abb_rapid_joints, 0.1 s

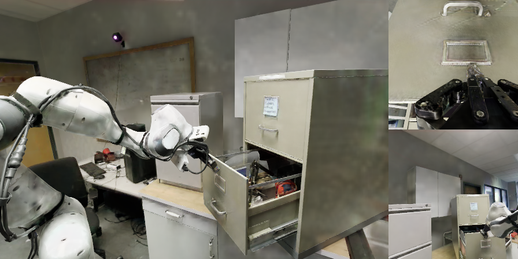R joints -22 -29 -2 -149 -20 157 26, 480 -216 395, 52 -35 -78, 56 83 1, 0. Camera -179 -551 733, 82 53 -22, 54 -84 -4
MoveAbsJ [-21.6,-29.0,-2.1,-149.0,-20.1,157.3,26.5], vmax, fine, tool0;
g_MoveTo 0.0;

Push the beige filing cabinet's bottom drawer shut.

MoveAbsJ [-22.9,-17.3,-2.7,-139.2,-20.8,160.8,26.1], vmax, fine, tool0;
